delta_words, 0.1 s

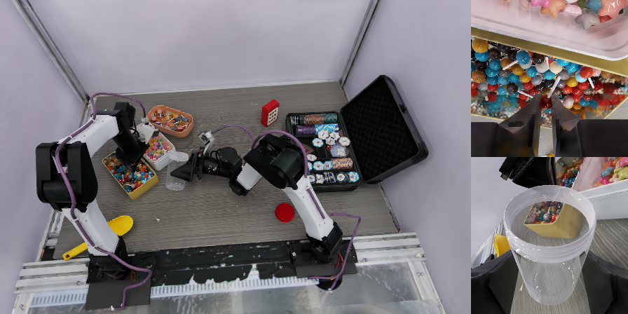R -208 814 474, -97 -2 23, 15 70 70, 64. L -374 832 495, 0 100 9, 86 5 -50, 12. Camera 894, -2 84 54, 100 2 0

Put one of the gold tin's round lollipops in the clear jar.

R tipaway 0 close 41 L right 73 up 63 away 31 tipaway 5 ccw 13 tipright 2 close 12
